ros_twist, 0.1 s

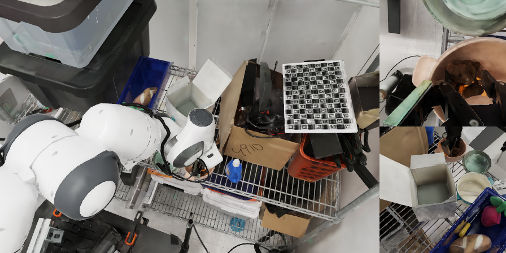R 609 -228 22, 0 1 -100, 99 17 0, 47. Camera 158 -366 1038, 51 20 -84, 37 -93 1

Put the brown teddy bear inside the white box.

twist: {linear: {x: 0.000, y: 0.000, z: 0.000}, angular: {x: 0.00, y: 0.00, z: 0.00}}
gripper: {position: 0.043}
